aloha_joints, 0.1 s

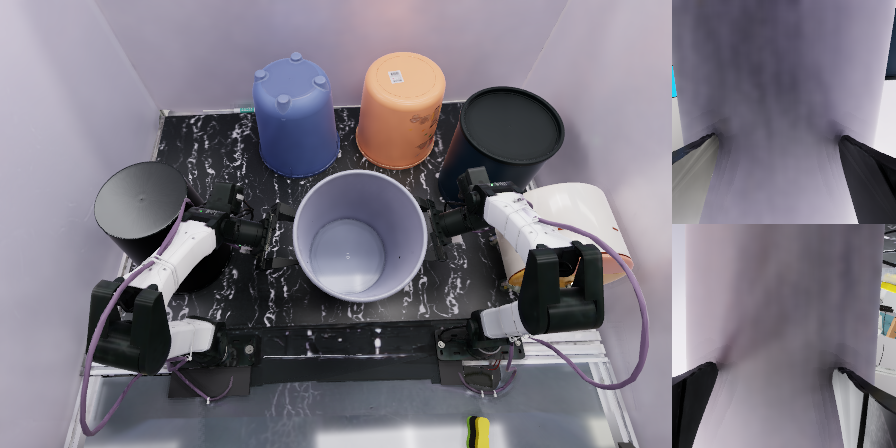R joints 5 82 50 -56 -58 76, 210 -127 168, -4 84 -54, -94 -21 -26, 87. L joints -13 74 43 -39 59 -101, 197 95 181, -1 -88 -47, 97 -13 21, 88. Camera -160 20 937, 47 0 -88, -2 -100 -1
[-0.228, 1.294, 0.754, -0.673, 1.036, -1.756, 1.00, 0.085, 1.427, 0.865, -0.974, -1.014, 1.324, 0.99]

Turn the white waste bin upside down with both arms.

[-0.289, 1.227, 0.732, -0.425, 1.062, -1.726, 1.00, 0.108, 1.370, 0.862, -0.857, -1.198, 1.244, 0.98]
